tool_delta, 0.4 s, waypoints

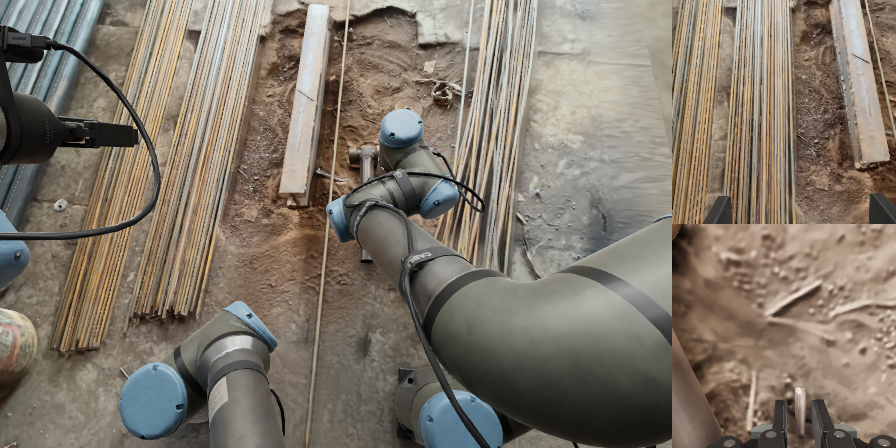R 123 846 311, 8 99 -9, 92 -11 -38, 20. L -337 428 266, 6 88 48, 100 -2 -10, 88. Camera 848, -2 96 29, 100 2 0

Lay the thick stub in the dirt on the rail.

R501500503500499500499
